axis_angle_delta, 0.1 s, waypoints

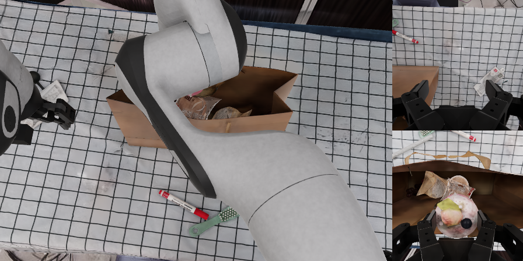R 538 74 319, -1 -2 -100, -4 100 -2, 57. L 389 330 369, -1 -1 -100, -5 100 0, 85. Camera 187 18 1095, 29 4 -96, 12 -99 0

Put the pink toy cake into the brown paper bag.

right position: 0.0 0.0 -7.9; rotation: 0.91 -0.16 0.38 1.4; gripper: 1.7
left position: 0.0 0.0 0.1
